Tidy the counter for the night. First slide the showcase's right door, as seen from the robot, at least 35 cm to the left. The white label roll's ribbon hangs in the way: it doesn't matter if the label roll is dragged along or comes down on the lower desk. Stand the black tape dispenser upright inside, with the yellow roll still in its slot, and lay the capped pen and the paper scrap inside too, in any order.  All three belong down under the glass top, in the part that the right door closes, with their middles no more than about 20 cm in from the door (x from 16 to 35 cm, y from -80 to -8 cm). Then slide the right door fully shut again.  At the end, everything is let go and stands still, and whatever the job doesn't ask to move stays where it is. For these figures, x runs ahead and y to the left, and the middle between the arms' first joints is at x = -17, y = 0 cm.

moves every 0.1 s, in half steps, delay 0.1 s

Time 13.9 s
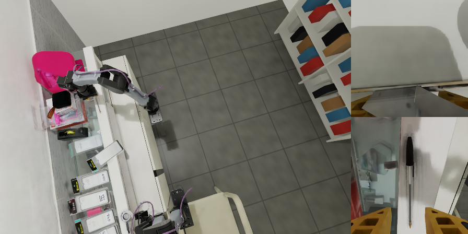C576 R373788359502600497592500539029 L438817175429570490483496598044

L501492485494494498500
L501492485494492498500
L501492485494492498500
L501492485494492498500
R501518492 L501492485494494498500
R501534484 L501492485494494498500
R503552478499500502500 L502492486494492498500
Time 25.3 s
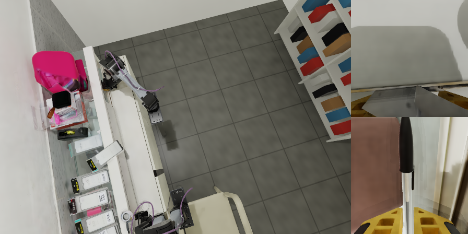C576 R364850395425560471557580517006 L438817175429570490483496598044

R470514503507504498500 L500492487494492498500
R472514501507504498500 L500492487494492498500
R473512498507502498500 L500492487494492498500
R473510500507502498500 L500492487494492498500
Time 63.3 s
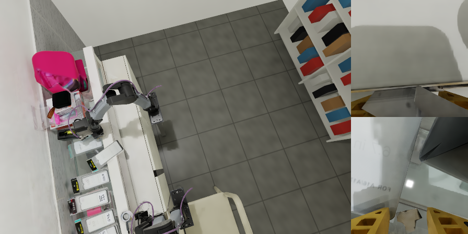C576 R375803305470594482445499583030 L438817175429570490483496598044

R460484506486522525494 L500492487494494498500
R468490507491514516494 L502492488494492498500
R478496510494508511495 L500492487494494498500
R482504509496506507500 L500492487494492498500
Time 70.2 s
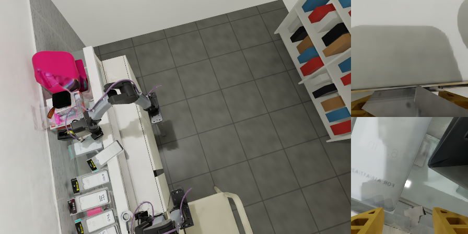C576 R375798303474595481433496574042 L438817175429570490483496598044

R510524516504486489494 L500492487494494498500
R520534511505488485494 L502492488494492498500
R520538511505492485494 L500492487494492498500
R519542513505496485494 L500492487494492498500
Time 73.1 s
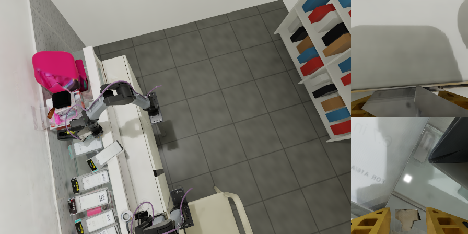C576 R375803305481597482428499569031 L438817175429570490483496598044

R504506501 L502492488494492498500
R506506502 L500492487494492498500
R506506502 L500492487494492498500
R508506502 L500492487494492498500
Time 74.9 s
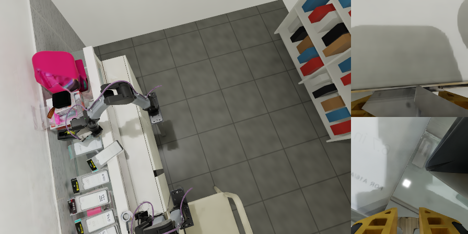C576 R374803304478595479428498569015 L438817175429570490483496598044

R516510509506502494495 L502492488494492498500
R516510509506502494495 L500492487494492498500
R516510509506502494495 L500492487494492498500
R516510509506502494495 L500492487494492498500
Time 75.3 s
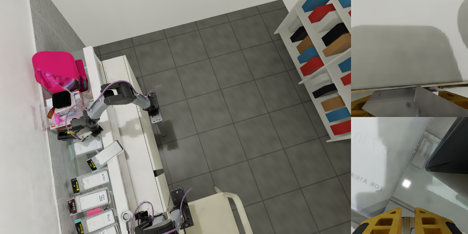C576 R374803304477595479428498569004 L438817175429570490483496598044

R514508509504502493500 L500492487494492498500
R518510508504500493500 L500492487494492498500
R516508507504500493500 L500492487494494498500
R516508507504500493500 L500492487494492498500
R515488507504502493500 L500492487494492498500
R511468506504502493500 L500492487494492498500
R524444518504502493500 L500492487494492498500
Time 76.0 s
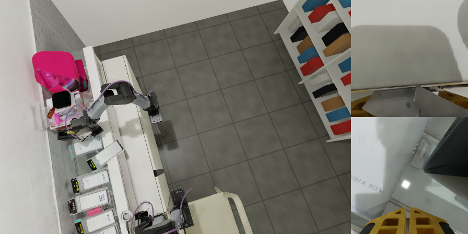C576 R374803304477595479428498569000 L438817175429570490483496598044

R534418532504502493500 L500492487494492498500
R523422526 L500492487494492498500
R494428511496500511500 L500492487494492498500
R475444500494500517500 L500492487494494498500
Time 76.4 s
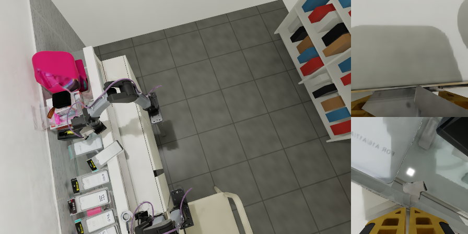C576 R382799308487598484428502570000 L438817175429570490483496598044

R468454494494498517500 L500492487494492498500
R465454493494498519500 L500492487494492498500
R463452492493498521500 L500492487494492498500
R463454492491500520500 L500492487494492498500
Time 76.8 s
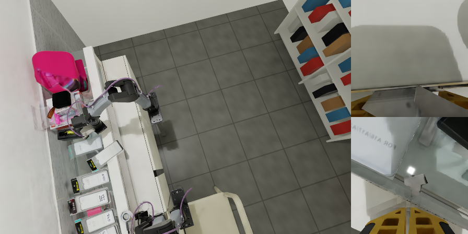C576 R383798309488598484428502569000 L438817175429570490483496598044

R465460491493500516500 L502492488494492498500
R473474491496500511500 L500492487494494498500
R484490493498500508500 L500492487494494498500
R493500496 L500492487494492498500
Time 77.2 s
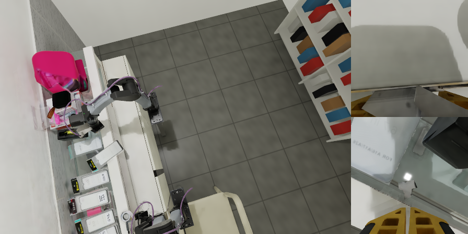C576 R379793308482597482428499570000 L438817175429570490483496598044

R497502497 L502492488494492498500
R499502497 L500492487494492498500
L500492487494492498500
R503504499 L502492488494492498500
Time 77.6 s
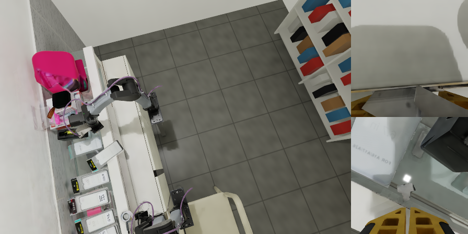C576 R378793308480596481428499570000 L438817175429570490483496598044

R503504499 L500492487494494498500
R504504499 L502492488494492498500
R506504500 L502492488494494498500
R506504502 L500492487494492498500
R504504501 L500492487494494498500
R504504501 L500492487494492498500
R504504501 L502492488494492498500
R504504501 L502492488494492498500
L500492487494492498500
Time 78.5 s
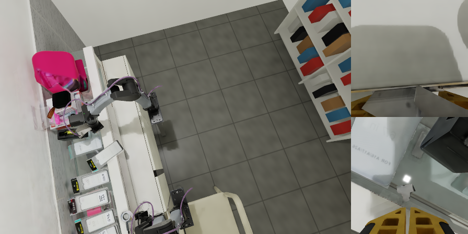C576 R378793308481596482428499570000 L438817175429570490483496598044

L500492487494492498500
L500492487494492498500
L500492487494492498500
R496510494504500495515 L500492487494492498500
R491520489509500490515 L500492487494494498500
R487530483513500487526 L500492487494492498500
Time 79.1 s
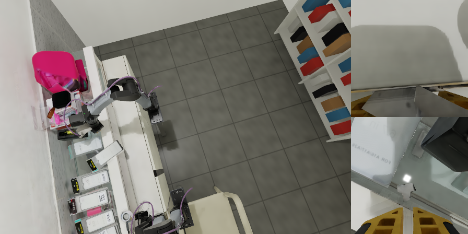C576 R378794308481596482428498570014 L438817175429570490483496598044

R486540479516500482517 L500492487494494498500
R494544485512502483508 L502492488494492498500
R501542496509502486500 L500492487494492498500
R506536502508504490500 L502492488494492498500
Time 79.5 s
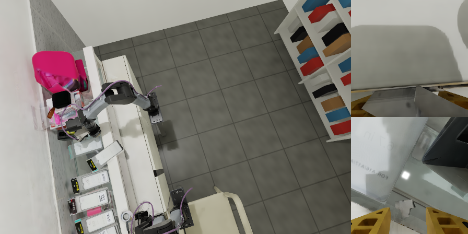C576 R375798305484598486427498569030 L438817175429570490483496598044

R504532501505502491500 L500492487494494498500
R506538502505502491500 L500492487494492498500
R506536500505502491500 L502492488494492498500
R506536500504502493500 L500492487494492498500
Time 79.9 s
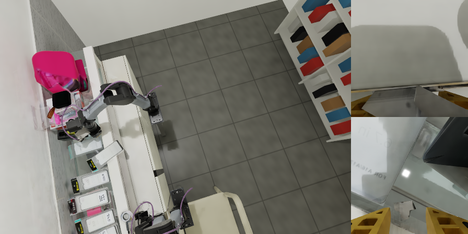C576 R375799305485598487428498569030 L438817175429570490483496598044

R506538500504502493500 L500492487494492498500
R508540501504502493500 L502492488494492498500
R508540501505502491500 L502492488494492498500
R508536501505502491500 L500492487494492498500
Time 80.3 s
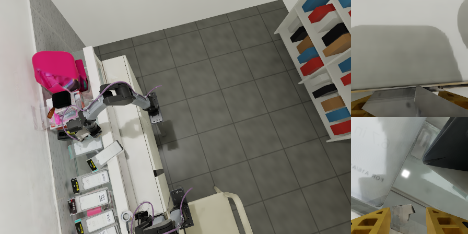C576 R375801305485598487428498569030 L438817175429570490483496598044

R508532501502502492500 L500492487494492498500
R508528501502502492500 L500492487494494498500
R508528501502502492500 L500492487494492498500
R508524501502502492500 L502492488494492498500
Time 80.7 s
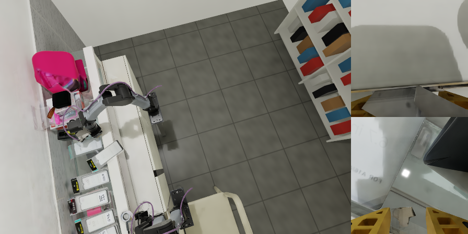C576 R375803306486598488428498569030 L438817175429570490483496598044

R506516500 L500492487494492498500
R506512500 L502492488494492498500
R506512500 L502492488494492498500
R506512500502498494495 L500492487494492498500
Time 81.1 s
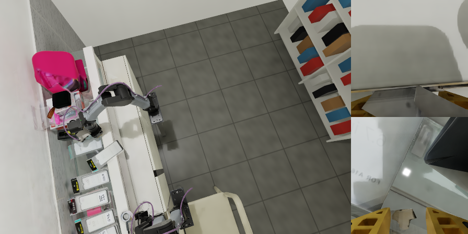C576 R375803306486598488429499570030 L438817175429570490483496598044

R506512500502498494495 L500492487494494498500
R506512500502498494494 L500492487494494498500
R504512501500500494494 L500492487494492498500
R503512503502500494494 L500492487494492498500
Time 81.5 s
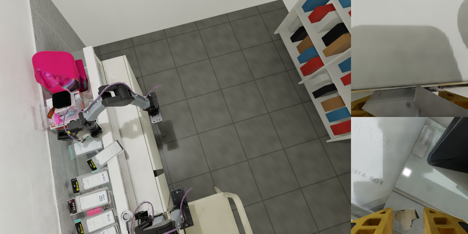C576 R375803305486598487428499570023 L438817175429570490483496598044

R503512505502500494495 L502492488494492498500
R504512506 L500492487494492498500
R504512506 L500492487494492498500
R504512506 L500492487494492498500
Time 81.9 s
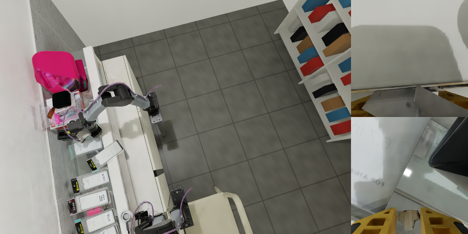C576 R375803305487598487428500570019 L438817175429570490483496598044

R504512506 L500492487494492498500
R504512506 L502492488494492498500
R504512506 L500492487494494498500
R504512506 L500492487494492498500
R504512506 L500492487494492498500
R504512508 L502492488494494498500
R504512506 L500492487494494498500
R504512506 L500492487494492498500
R504512506 L502492488494492498500
R504512506502500494495 L500492487494492498500
R504512506502500494495 L500492487494492498500
R506512506502500494500 L500492487494492498500
R508512507502500494500 L500492487494492498500
R508512507502500494500 L500492487494492498500
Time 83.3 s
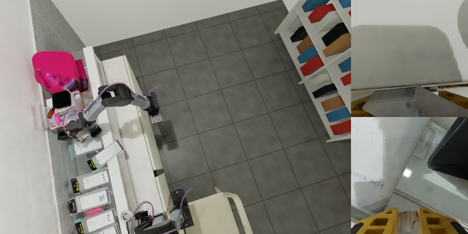C576 R375803304486598487428499570015 L438817175429570490483496598044

R508512507502500494500 L500492487494492498500
R508512507502500494500 L500492487494492498500
R508512507502500494500 L500492487494492498500
R508512507502500494500 L502492488494492498500
R508512507502500494500 L500492487494492498500
R508512507502500494500 L500492487494492498500
R508512507502500494500 L500492487494492498500
R508512507502500494500 L500492487494494498500
R508512507502500494500 L500492487494492498500
R503512509495508503500 L500492487494492498500
R497510510488516511500 L500492487494492498500
R492510510481522519500 L500492487494494498500
R488510511477526524500 L502492488494492498500
R486510512477528526500 L502492488494492498500
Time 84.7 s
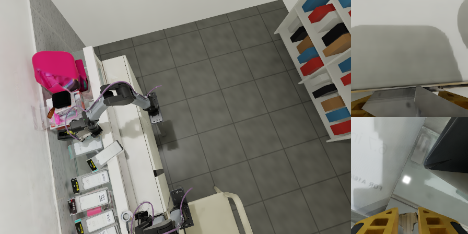C576 R374803304476595481433498574015 L438817175429570490483496598044

R483508513477530526500 L500492487494492498500
R477508513478532529500 L500492487494492498500
R472508514479532531500 L500492487494492498500
R500500500500500500500 L502492488494494498500
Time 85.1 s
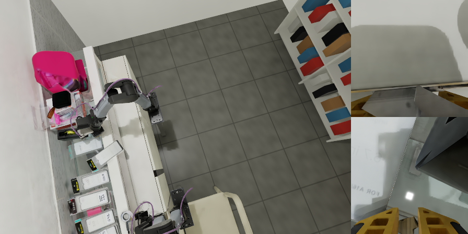C576 R373803304463590475441498581014 L438817175429570490483496598044

R500500500500500500500 L500492487494494498500
R514500496507494492500 L500492487494492498500
R518502502504496495500 L500492487494492498500
R518502502504496495500 L500492487494492498500
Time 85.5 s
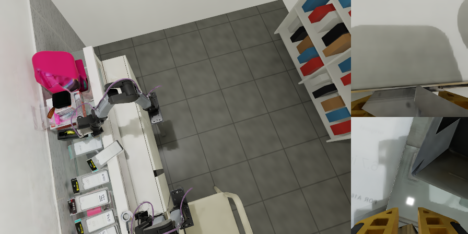C576 R372803304461588474443498582014 L438817175429570490483496598044

R518502502504496495500 L500492487494492498500
R518502502504496495500 L500492487494492498500
R518488502504496495500 L500492487494494498500
R516474501504496495500 L500492487494492498500
R520460502504496495512 L500492487494492498500
R522446505504496495512 L500492487494494498500
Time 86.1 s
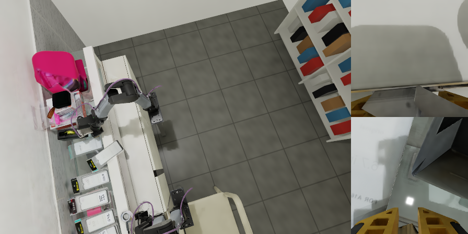C576 R373803304462589475443498582019 L438817175429570490483496598044

R519444506501496498523 L500492487494492498500
R513446506499496504517 L502492488494492498500
R505446504497496510509 L500492487494492498500
R501450503497498510500 L500492487494492498500
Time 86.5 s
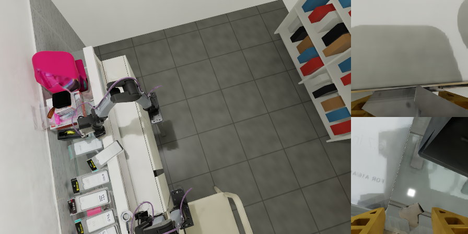C576 R377801305467591477442500582042 L438817175429570490483496598044

R501458503498498508500 L500492487494494498500
R501466503498498506500 L502492488494492498500
R501468503498496506500 L502492488494492498500
R499468502498496508500 L500492487494492498500
